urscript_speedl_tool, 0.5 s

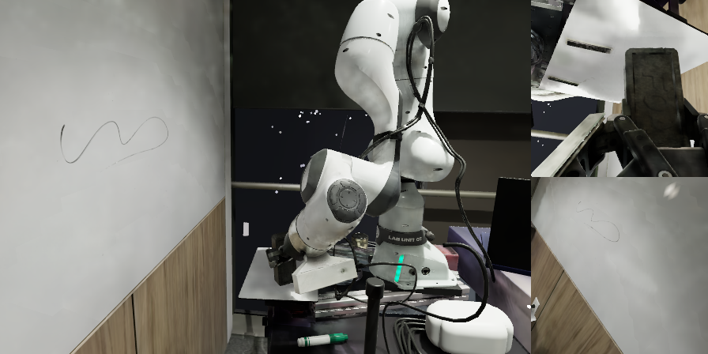R 48 375 754, -24 66 71, -92 7 -37, 47. Camera 526, 0 21 98, 100 0 0

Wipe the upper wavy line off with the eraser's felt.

speedl(in_tool([0.024, -0.001, 0.019, 0.00, 0.01, -0.01]), a=5)
rq_move(235)
